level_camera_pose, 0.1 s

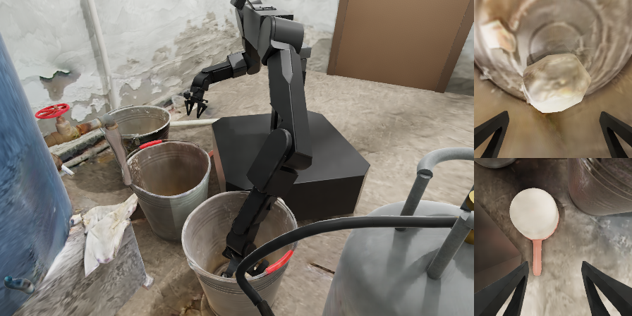R -228 687 1405, -25 87 -42, -86 0 51, 59. L 35 858 614, 15 97 21, -77 -2 64, 99. Base. Camera 956, 0 56 83, 100 0 0
R443672601475587458414500551059 L509715404515597521423498564099 B500500500

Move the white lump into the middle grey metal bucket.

R443672601475587458414500550060 L508722406514597520423498564100
